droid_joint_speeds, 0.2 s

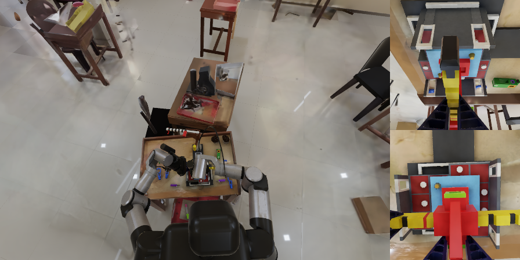R joints -84 -30 69 -89 -65 84 -11, 412 -5 154, 27 1 -96, 0 -100 -1, 20. L joints -53 37 -30 -79 78 83 -35, 433 60 150, 0 -48 -88, 100 0 0, 10. Camera 51 19 1338, 50 -1 -87, -4 -100 -2

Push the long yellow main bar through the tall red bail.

[0.00, 0.00, 0.00, 0.00, 0.00, 0.00, 0.00, 1.00, -0.02, -0.04, -0.02, 0.00, -0.03, -0.01, -0.04, 1.00]
